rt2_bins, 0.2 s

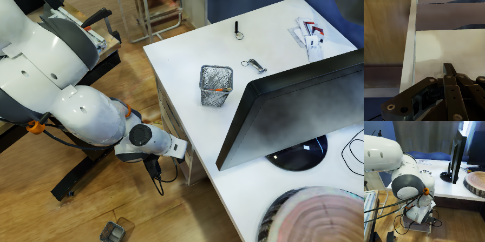R 469 219 -275, 16 39 -91, -92 40 1, 0. Camera 692 -46 666, -30 35 -89, 75 66 0

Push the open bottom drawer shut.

0 128 128 128 128 128 128 255
